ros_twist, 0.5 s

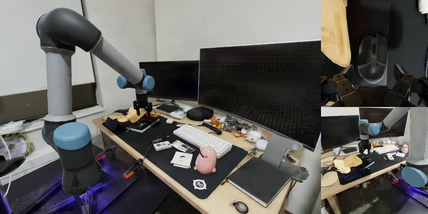R 496 106 94, 0 0 -100, 10 -99 0, 74. Camera -215 -576 487, 75 57 -33, 59 -81 -4

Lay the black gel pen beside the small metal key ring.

twist: {linear: {x: -0.043, y: -0.148, z: 0.011}, angular: {x: 0.00, y: 0.00, z: -0.34}}
gripper: {position: 0.074}
